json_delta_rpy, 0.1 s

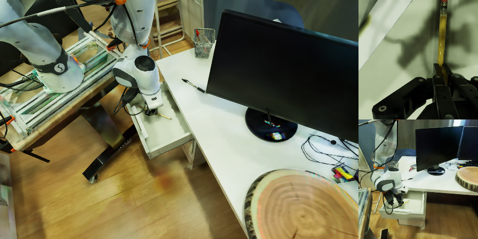R 196 -284 -119, -1 -1 -100, 95 31 -1, 7. Camera -67 -695 733, 33 31 -89, 67 -74 -1

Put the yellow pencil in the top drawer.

{"arm": {"rotation": {"roll": 0.1, "pitch": 0.0, "yaw": 0.2}, "grip": 0.36}}
